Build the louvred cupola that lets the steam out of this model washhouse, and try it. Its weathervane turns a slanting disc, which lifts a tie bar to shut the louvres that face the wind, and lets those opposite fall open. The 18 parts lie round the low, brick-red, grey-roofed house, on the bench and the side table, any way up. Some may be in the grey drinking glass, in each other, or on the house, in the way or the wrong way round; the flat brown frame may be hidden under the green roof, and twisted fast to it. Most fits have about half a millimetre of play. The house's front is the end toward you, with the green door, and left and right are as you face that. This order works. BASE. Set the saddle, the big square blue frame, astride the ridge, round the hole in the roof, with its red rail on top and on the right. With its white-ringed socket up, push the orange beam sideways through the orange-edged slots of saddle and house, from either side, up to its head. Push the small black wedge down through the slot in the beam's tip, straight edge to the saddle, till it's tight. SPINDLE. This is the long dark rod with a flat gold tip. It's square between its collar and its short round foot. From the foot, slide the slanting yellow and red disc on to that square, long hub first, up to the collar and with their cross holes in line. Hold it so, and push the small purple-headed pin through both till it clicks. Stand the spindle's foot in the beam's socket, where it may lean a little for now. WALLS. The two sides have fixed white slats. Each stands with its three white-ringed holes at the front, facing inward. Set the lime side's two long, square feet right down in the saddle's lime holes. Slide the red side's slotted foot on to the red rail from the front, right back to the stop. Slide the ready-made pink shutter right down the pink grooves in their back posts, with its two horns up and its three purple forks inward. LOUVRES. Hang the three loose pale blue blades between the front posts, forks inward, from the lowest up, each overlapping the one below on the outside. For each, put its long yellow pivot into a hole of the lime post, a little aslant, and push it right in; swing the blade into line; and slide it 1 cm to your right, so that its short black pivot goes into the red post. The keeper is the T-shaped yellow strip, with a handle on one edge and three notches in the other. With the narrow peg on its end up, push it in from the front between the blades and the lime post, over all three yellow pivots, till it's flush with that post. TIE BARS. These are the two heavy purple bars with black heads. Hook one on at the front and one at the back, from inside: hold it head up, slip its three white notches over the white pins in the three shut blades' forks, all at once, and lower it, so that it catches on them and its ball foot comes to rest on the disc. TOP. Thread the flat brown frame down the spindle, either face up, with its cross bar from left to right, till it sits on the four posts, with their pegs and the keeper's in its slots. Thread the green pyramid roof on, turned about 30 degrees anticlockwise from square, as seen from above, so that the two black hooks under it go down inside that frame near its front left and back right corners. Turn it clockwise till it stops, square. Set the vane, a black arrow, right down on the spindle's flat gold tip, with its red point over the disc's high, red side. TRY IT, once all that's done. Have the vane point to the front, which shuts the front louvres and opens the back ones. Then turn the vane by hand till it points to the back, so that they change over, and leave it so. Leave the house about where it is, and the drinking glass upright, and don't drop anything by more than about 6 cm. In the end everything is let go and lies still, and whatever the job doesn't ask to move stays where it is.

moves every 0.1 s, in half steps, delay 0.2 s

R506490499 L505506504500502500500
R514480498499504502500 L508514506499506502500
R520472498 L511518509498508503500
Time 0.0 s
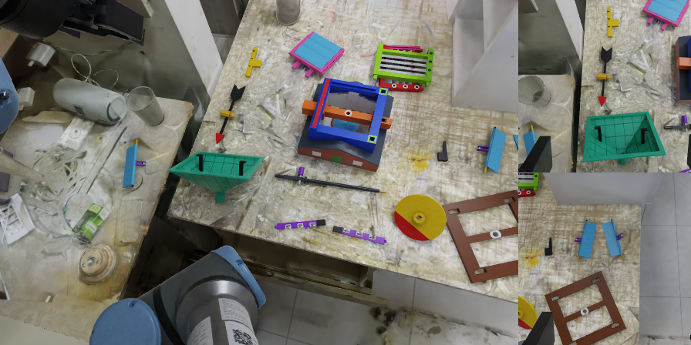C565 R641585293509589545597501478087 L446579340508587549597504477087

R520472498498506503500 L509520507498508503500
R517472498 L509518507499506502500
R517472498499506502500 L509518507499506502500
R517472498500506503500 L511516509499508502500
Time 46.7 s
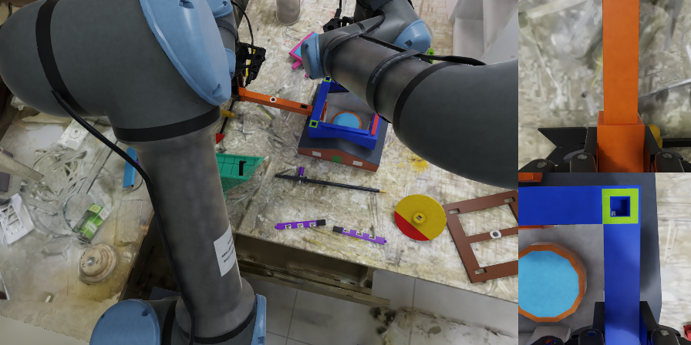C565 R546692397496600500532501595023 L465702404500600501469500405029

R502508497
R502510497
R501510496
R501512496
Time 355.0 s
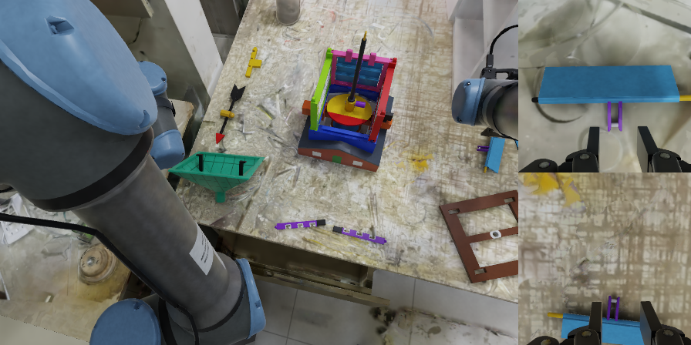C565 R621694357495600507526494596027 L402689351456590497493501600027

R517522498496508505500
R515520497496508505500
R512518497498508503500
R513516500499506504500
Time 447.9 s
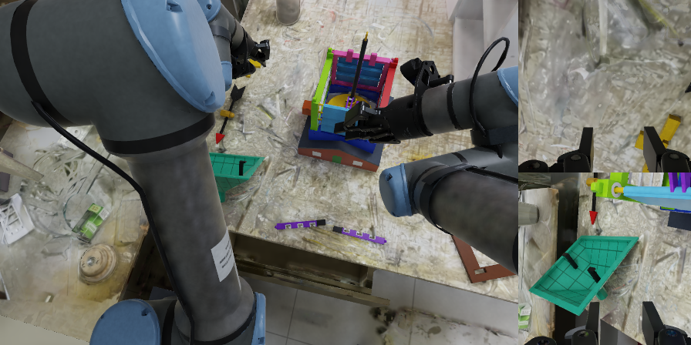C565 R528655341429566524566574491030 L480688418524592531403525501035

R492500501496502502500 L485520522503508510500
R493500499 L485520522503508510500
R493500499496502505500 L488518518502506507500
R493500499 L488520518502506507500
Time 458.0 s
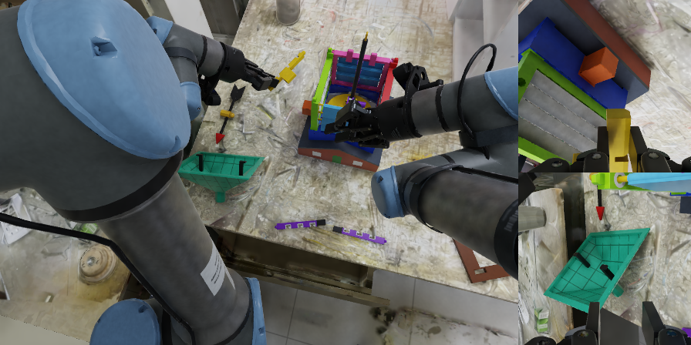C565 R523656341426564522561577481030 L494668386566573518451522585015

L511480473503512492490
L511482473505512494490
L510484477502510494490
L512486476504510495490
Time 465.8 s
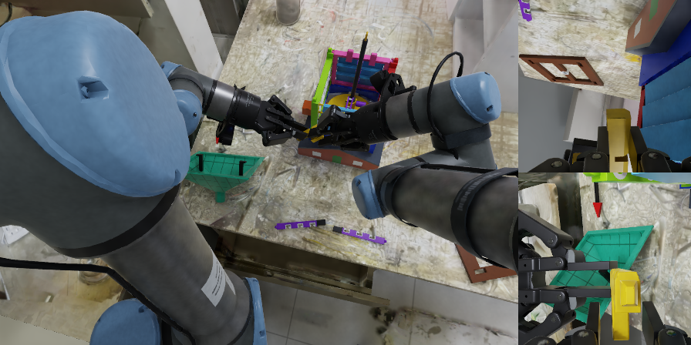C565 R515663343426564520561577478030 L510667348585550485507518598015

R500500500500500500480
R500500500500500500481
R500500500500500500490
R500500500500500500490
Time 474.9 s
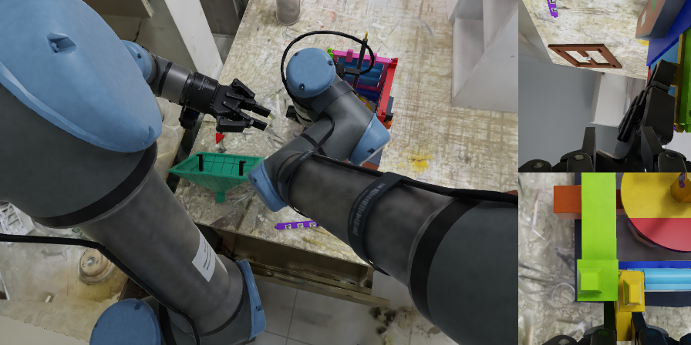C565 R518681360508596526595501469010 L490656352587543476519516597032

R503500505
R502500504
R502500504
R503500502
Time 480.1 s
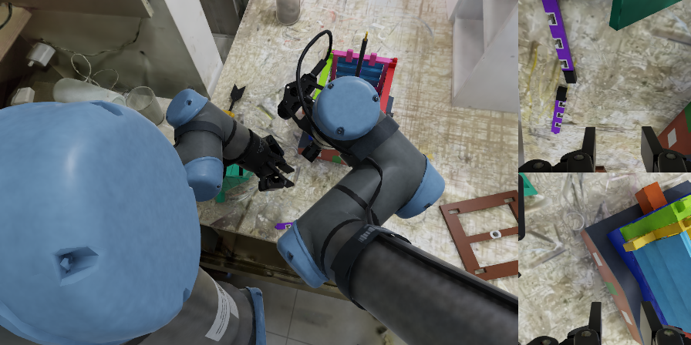C565 R521659341499592540564470570027 L501685327553584490503510599032

R502488484503470492500 L509522482504498511500
R501488483502472494500 L509522479503498510500
R501488483501472493500 L509522479501498511500
R501488483502472491500 L508520481501498511500
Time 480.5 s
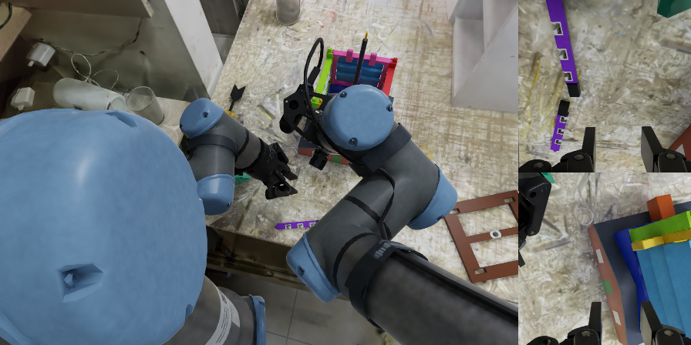C565 R521658338495591541549466580027 L503689324547588493501508600032

R502490484502470491500 L508522481503498512500
R502490484503470492500 L508522481503500512500
R502488484502472494500 L509522479503500512500
R504488483503472492500 L509520482503498512500
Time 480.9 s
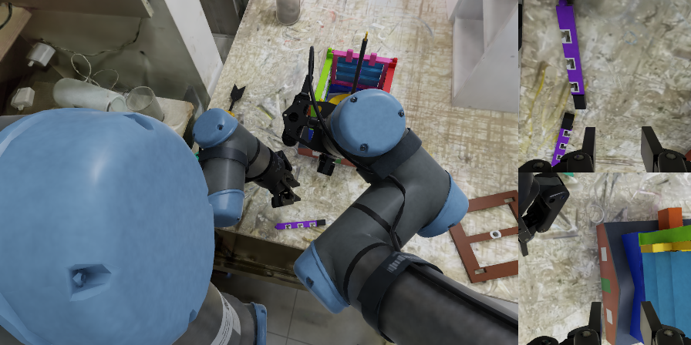C565 R522656335492591541531463588027 L504693321540591494500507600032

R504488483502470491500 L509522479503498512500
R502490484502472491500 L509520482503498510500
R502490484502474494500 L507520482503500510500
R504492485502476494500 L507518485503498510500
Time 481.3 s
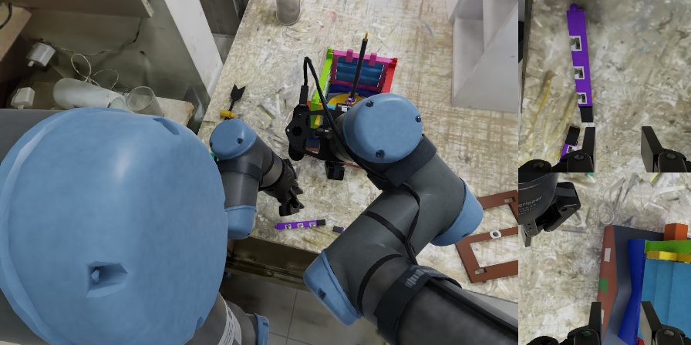C565 R522653332489591541513460591027 L506697318533594496498505600032

R503492487502476494500 L507518482503498510500
R503494490502482494500 L506514487502498507500
R504494488501482496500 L504514488502500507500
R504492488501482496500 L506512489502500507500
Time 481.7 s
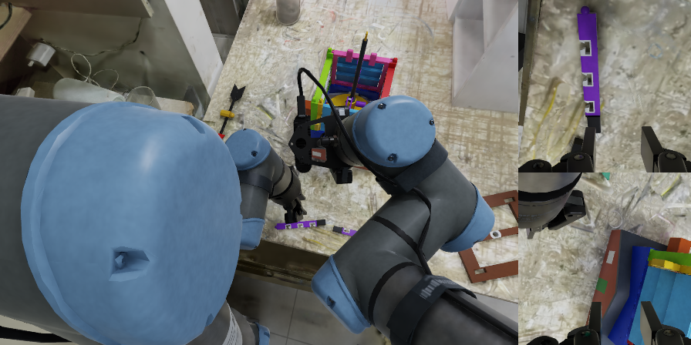C565 R522652330487590541498459591027 L507700315528596498497503600032

R502492488501480496500 L506512489502500507500
R503494490502484494500 L504510488501500506500
R502496491501486496500 L503510490501500506500
R503494490501486496500 L503508492
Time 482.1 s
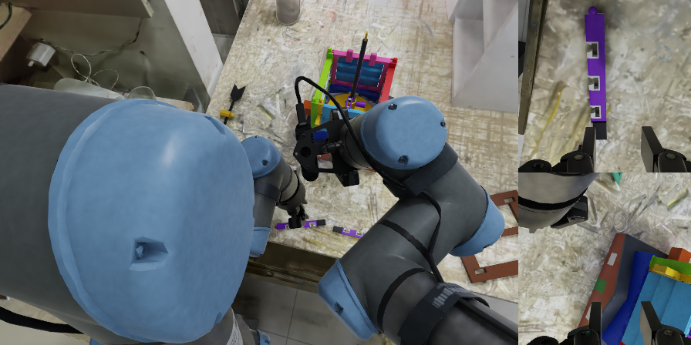C565 R523651328485590540486458590027 L508702313524597499497502600032

R502494491501484496500 L502506494502498504500
R505494491501486496500 L502506494
R503496492501488496500 L503506492501500506500
R503496492501488498500 L502506494
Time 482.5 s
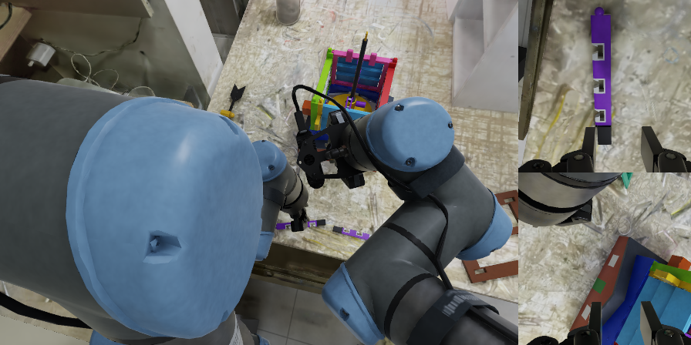C565 R523650327484591539477458588027 L508704312522598500496501600032

R502498494501488498500 L502504497
R502498494501490498500 L501504496502498501500
R501498496 L502502497
R501498496500496497500 L501504496
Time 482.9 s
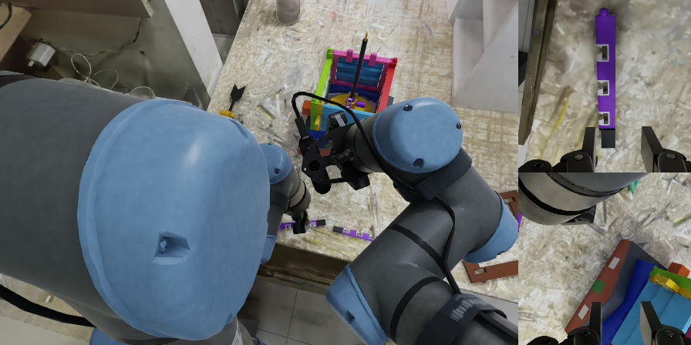C565 R523649325482591539470458585027 L508704311520598500496501600032

R501498496 L502504497500500503500
R501496498501494498500 L501504496
R501496498 L502502497
R500496497501494498500 L501504496
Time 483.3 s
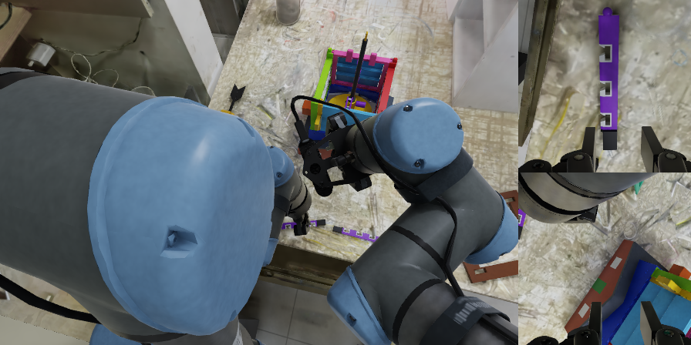C565 R523649325483591538467458585027 L509705311518598501495500600032

R501498496500494497500 L502504497500500503500
R501498496500494497500 L501504496
R500496497500494500500 L502504497
R500496497500494500500 L501504496500500503500
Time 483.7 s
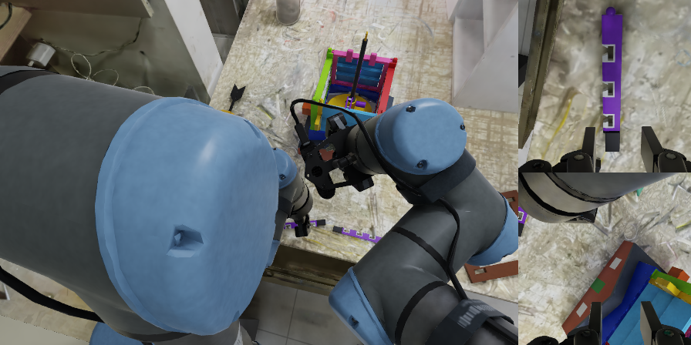C565 R523649324482591538463458583027 L509706310517599501495500600032

R501498498 L502504497
hold
hold
hold
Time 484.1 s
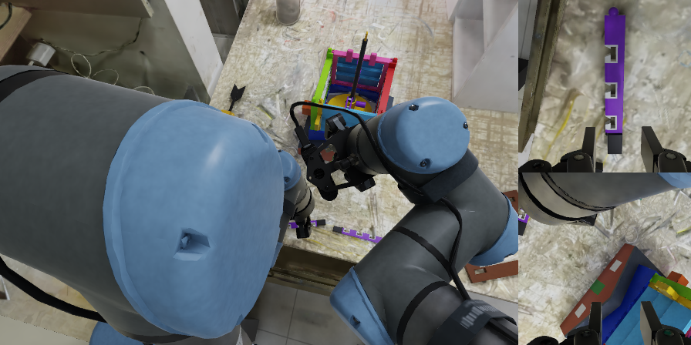C565 R523648324481591537461458582027 L509707310516599501495500600032

hold
L503506500
L503514500
L503522500
L503522500
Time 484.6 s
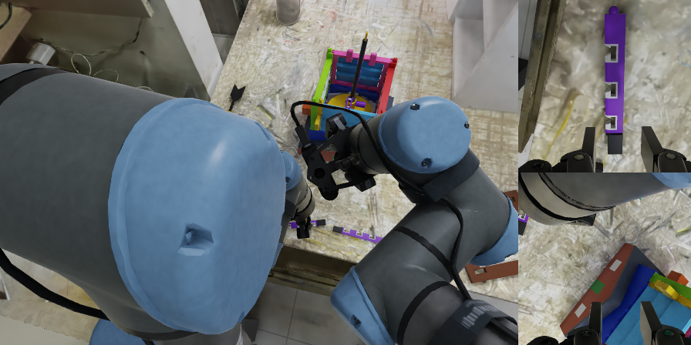C565 R523648324481591537461458582027 L509708310516599501495500600032

L503520500
L503518500
L503518500
L503512500
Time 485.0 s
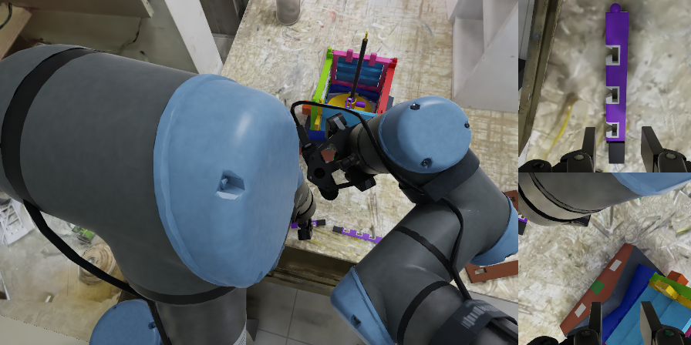C565 R523648324481591537461458582027 L510711310516599501495500600032

L500510500
L500510500500500503500
L500512500
L503510500
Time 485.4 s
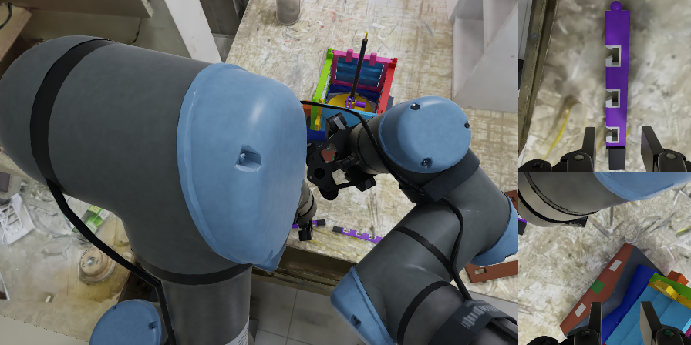C565 R523648324481591537461458582027 L510713310516599501495500600032

L503510500
L503510500
L500508500
L500506500
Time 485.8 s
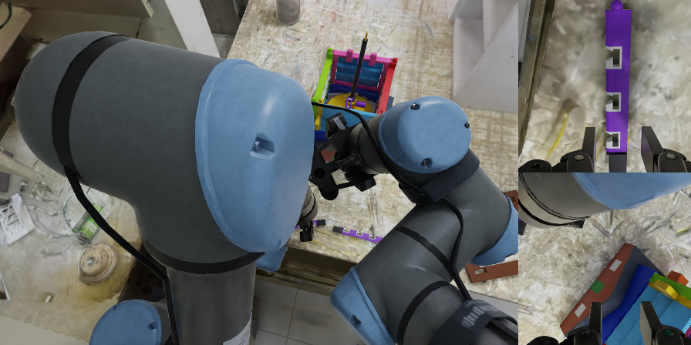C565 R523648324481591537461458582027 L511715310515599501495500600032

L500506500
L501508498
L501506498
L501506498
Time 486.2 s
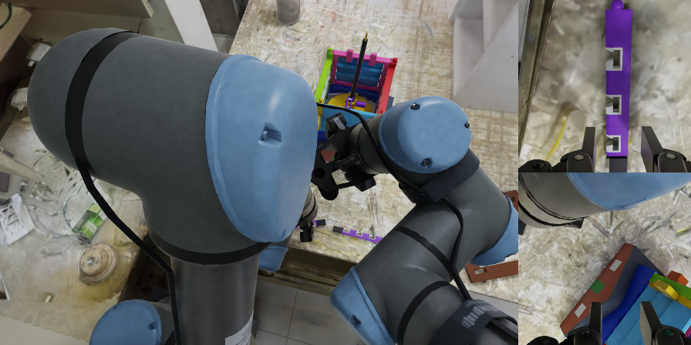C565 R523648324481591537461458582027 L511716310515599501495500600032

L502506501
L502506501
L502506501
L500506500
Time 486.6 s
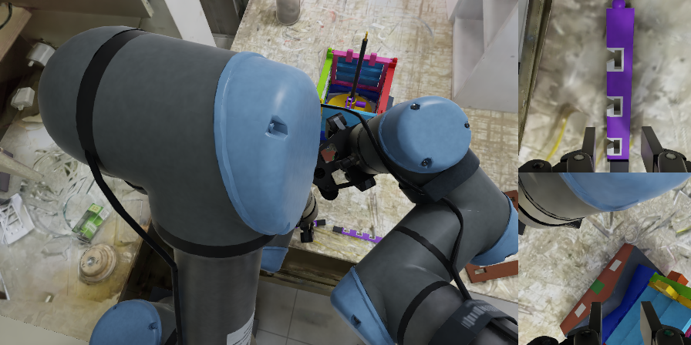C565 R523648324481591537461458582027 L511718310515599501495500600032

L500506500
L501504498
hold
hold
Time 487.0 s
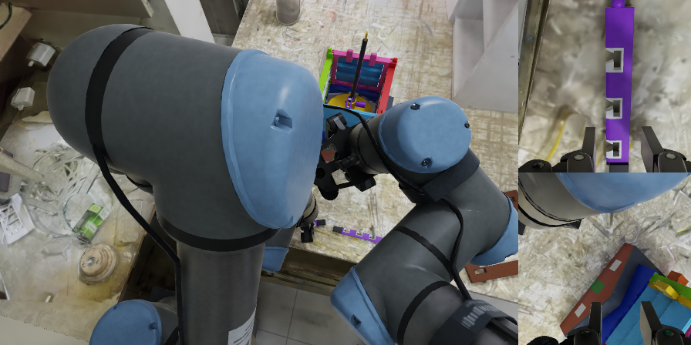C565 R523648324481591537461458582027 L511718310515599501495500600032

L500502500500500500492
L500502500500500500492
L500502500500500500468
L500500500500500500475
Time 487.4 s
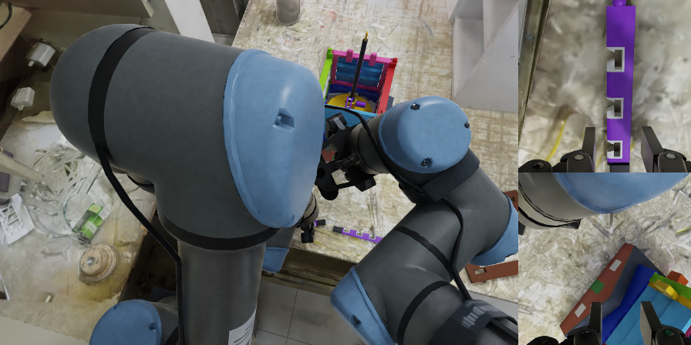C565 R523648324481591537461458582027 L511719310515599501495500600025

L500500500500500500476
L500500500500500500484
L500500500500500500484
L500500500500500500484
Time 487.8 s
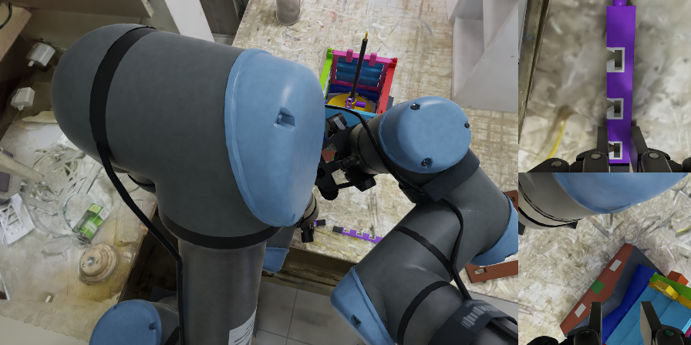C565 R523648324481591537461458582027 L511719310515599501495500600016

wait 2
R496500499 L500488500
R493502499 L500478500
R490502500 L500468500
R490504500 L498468499
R489502501 L500468500
R492502501 L499468502498502499490
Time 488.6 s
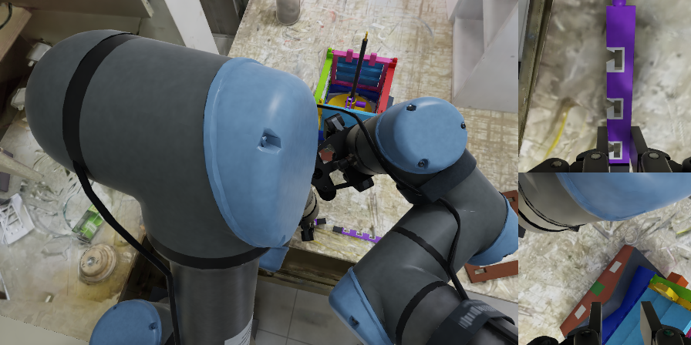C565 R522648324481591537461458582027 L511714310515599501495500600016

R492502501 L499468504497504495490
R492502501 L499466507496506492490
R492502501 L501476506497504495490
R494502501 L499478504495508493490
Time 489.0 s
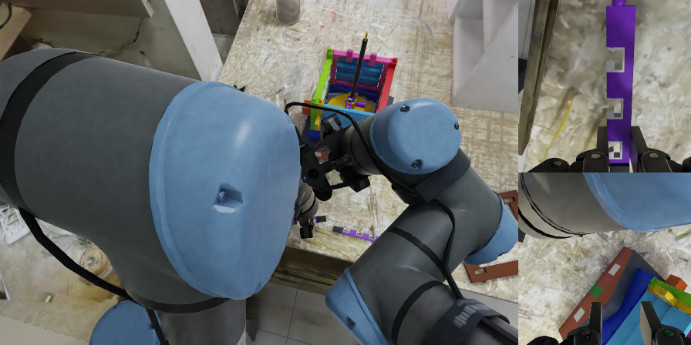C565 R521649324481591537461458582027 L511709310517598499497502600016

R494502501 L498476509493510489490
R493502499 L497468513491514485490
R493502499 L498472512493510487490
R492502501 L498472512493512487490
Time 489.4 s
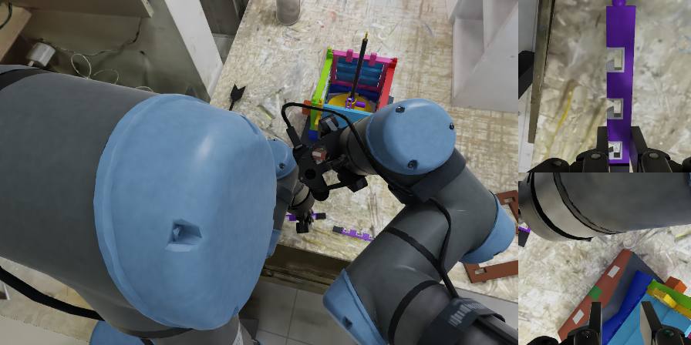C565 R520649324481591537461458582027 L511704311523597493503506600016

R493502502 L497472510491512485490
R492502501 L496468515490516484490
R493502499 L497474510490512487490
R493502499 L497474513490512487490
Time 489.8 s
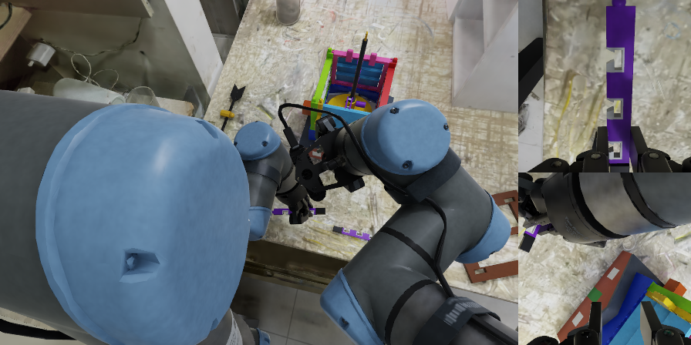C565 R519649324481591537461458582027 L510699313530594485512511599016

R492502501 L497472513491514485490
R492502501 L496468515491516483490
R493502502 L497476510493512487490
R494502501 L497476510490512487490
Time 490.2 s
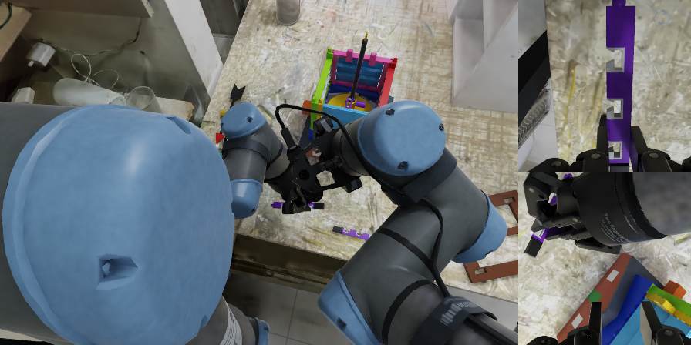C565 R518650324481591537461458582027 L510694315537590477523516596016

R492502501 L497474513490514484490
R490502500 L496470515488516483490
R493502499 L497480510492510488490
R494502501 L497480510492512488490
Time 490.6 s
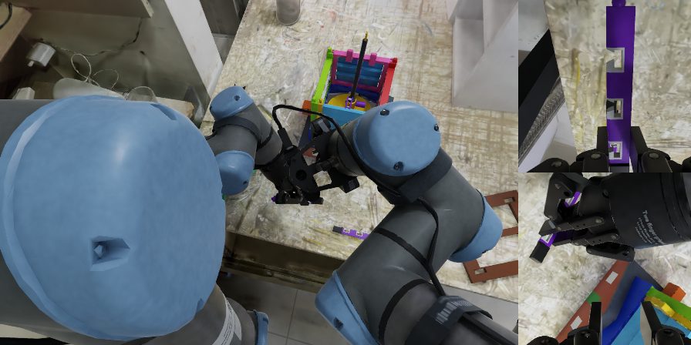C565 R517650324481591537461458582027 L509690317543584467532519593016

R494502501 L496478512490514484490
R492504501 L496472515488518480490
R490502500 L496472515487516482490
R490502500 L496472515487518482490
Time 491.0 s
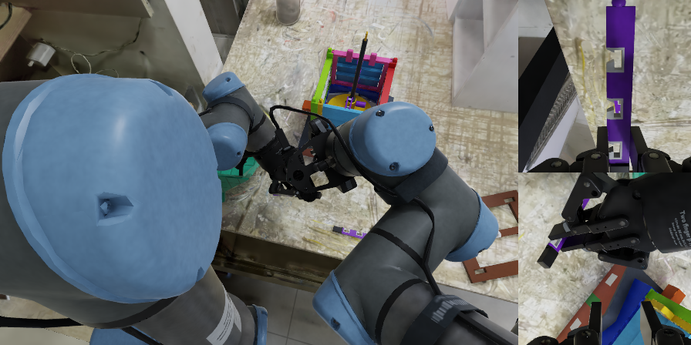C565 R516650324481591537461458582027 L508685319547578458542522588016

R492502501 L496474515487516482490
R492504501 L494476513488518480490
R490502503 L493476515486518479490
R492502501 L493478515489516481490
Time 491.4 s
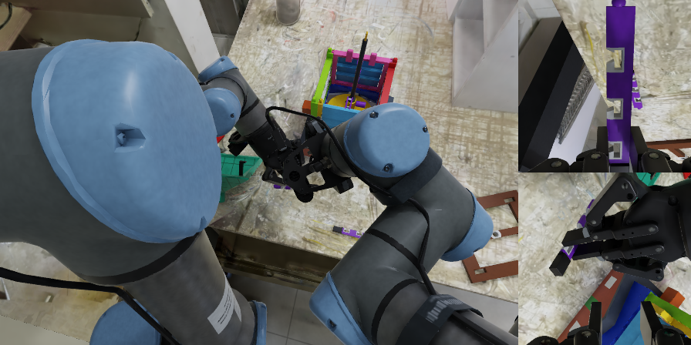C565 R515651324481591537461458582027 L507681322550568446554523581016

R492502501 L496478515488516483490
R493502499 L496480512490514484490
R493502499 L496482512488516483490
R493502499 L497488508492510488490
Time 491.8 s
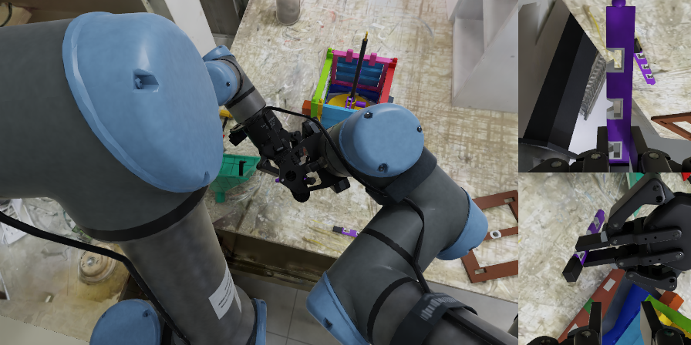C565 R513651324481591537461458582027 L506676325551557436565522572016

R493502499 L497488510492510488490
R494502501 L497488508493510489490
R494502501 L495488509492512488490
R494502501 L497490508492510491490
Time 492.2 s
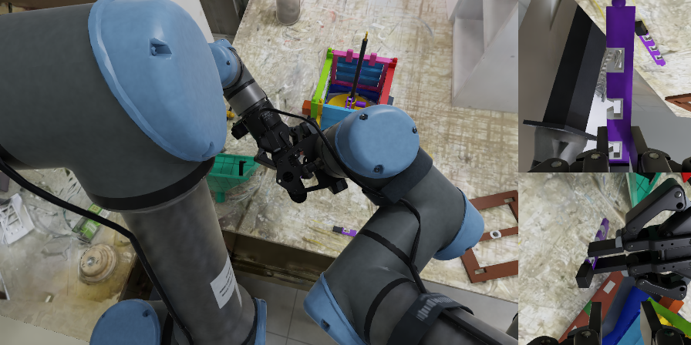C565 R512651324481591537461458582027 L506674326551549429572520566016

R494500501 L497490508492510491490
R496500502 L499494504495506493490
R494500501 L498494503495506493490
R496502499 L499494504495506493490
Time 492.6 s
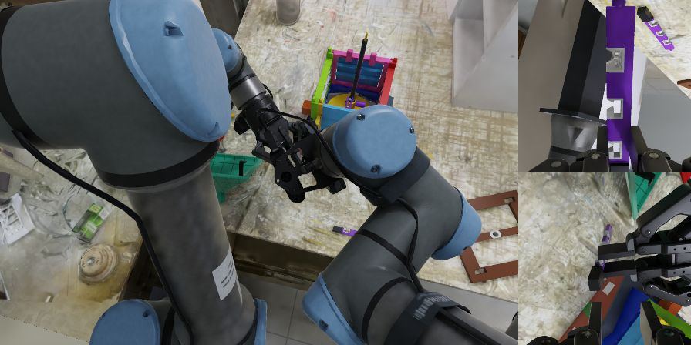C565 R512651325481591537461458582027 L505672328549543424577519561016

R496502499 L498494506496508492490
R497502500 L499494504496506492490
R497502500 L498496503495506493490
R496502499 L498496503495506493490
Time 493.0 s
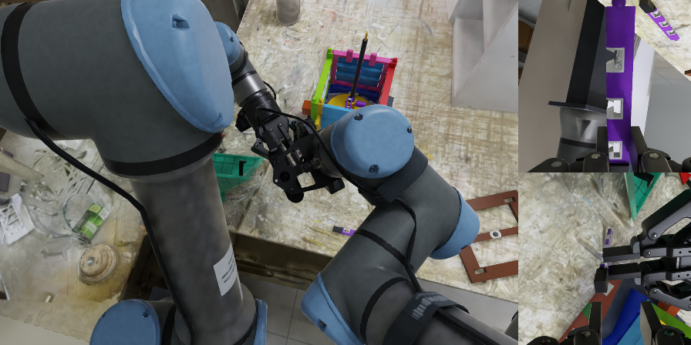C565 R511651324481591537461458582027 L505671329548540422580517557016

R496502499 L498496503497506495490
R497502500 L500496503497504495490
R497502500 L500496503495504496490
hold
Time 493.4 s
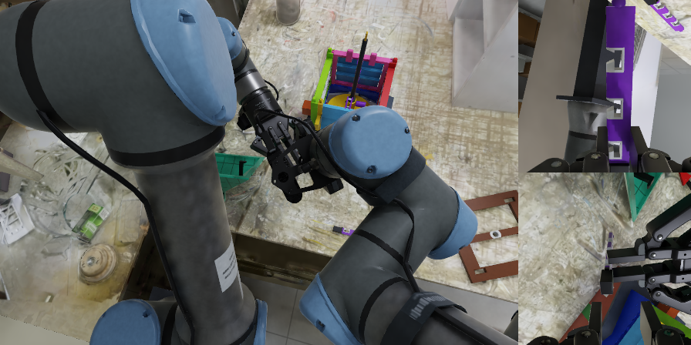C565 R511651324481591537461458582027 L504670329546536419582516554016

L499496502498504496490
R497500500 L499496502498504496490
R496500502 L498496503497504495490
R494500501 L498496503497504495490
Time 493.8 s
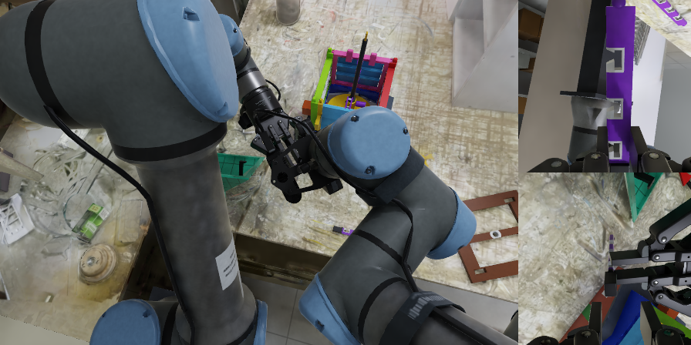C565 R511652324481591537461458582027 L504670330545533417584515552016

R497500500 L499496504497504495490
R497502500 L499496504497506495490
R497502500 L499498502495504496490
hold
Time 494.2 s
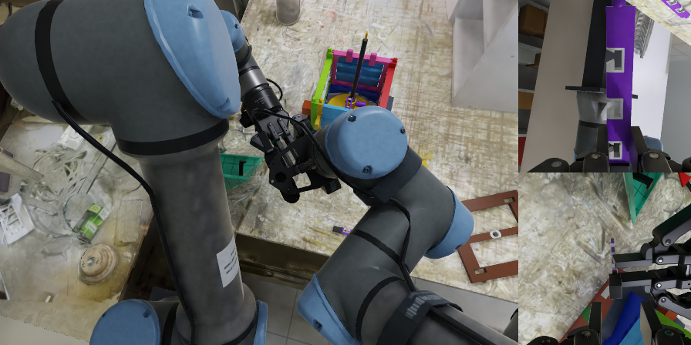C565 R510652325481591537461458582027 L504669331544530416586513550016

hold
hold
hold
R498506503
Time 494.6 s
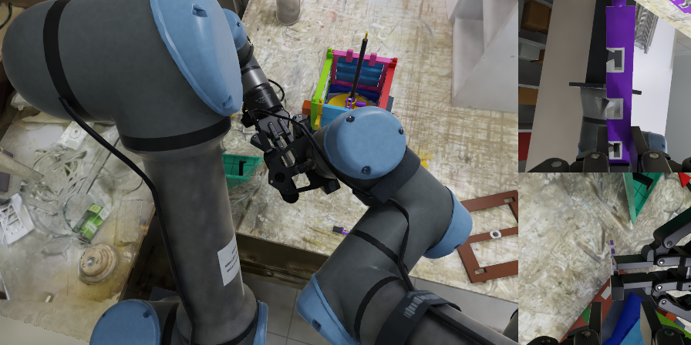C565 R509652325481591537461458582027 L504669331544529415586513549016

R498514506
R497520508
R498520506
R499520504
R501518506
R501516506
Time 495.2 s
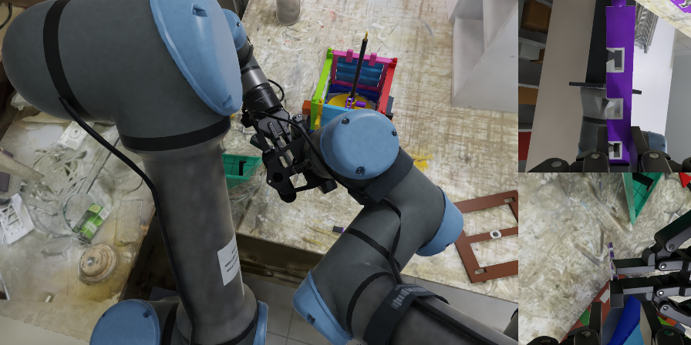C565 R508655326481591537461458582027 L504669331544529415586513549016

R500514503
R500512503
R500512503
R500512503
